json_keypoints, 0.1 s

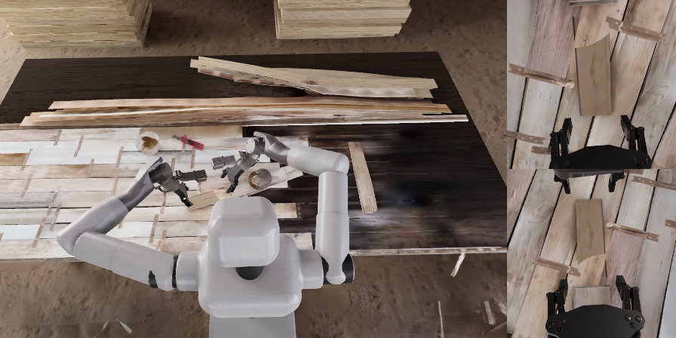R 422 103 98, -19 56 -81, 95 32 0, 71. L 373 266 77, 8 -22 -97, -95 -32 -1, 71. Camera -151 -12 1224, 50 -1 -87, -2 -100 0
{"right": {"points": [445.1, 36.7, 195.6, 379.1, 88.6, 98.4, 465.7, 118.0, 98.4]}, "left": {"points": [363.5, 291.5, 194.0, 329.8, 251.1, 76.9, 416.4, 280.3, 77.6]}}

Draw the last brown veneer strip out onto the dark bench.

{"right": {"points": [445.4, 36.6, 192.2, 379.3, 89.0, 95.1, 466.8, 118.4, 95.3]}, "left": {"points": [363.4, 289.5, 189.4, 327.1, 250.4, 72.4, 414.9, 279.1, 72.0]}}
